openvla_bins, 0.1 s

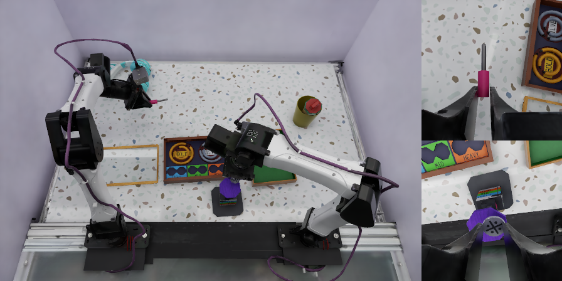R 73 101 842, 0 17 99, 99 15 -3, 29. L -215 -135 1003, 82 5 57, 28 84 -47, 14. Camera 964, 1 -48 -88

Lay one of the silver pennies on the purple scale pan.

125 131 127 128 129 129 1 128 128 128 128 128 128 0
